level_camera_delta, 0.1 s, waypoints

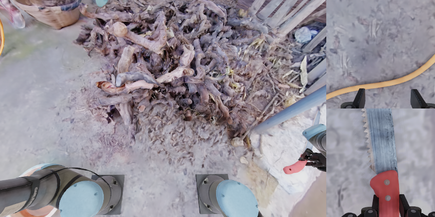R 765 754 68, 5 100 5, 68 0 -74, 30. L -574 490 -543, 0 100 0, -25 0 97, 64. Camera 803, 1 89 45, 100 -1 0

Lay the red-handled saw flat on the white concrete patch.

R499504500500501500471 L500501500500500500500
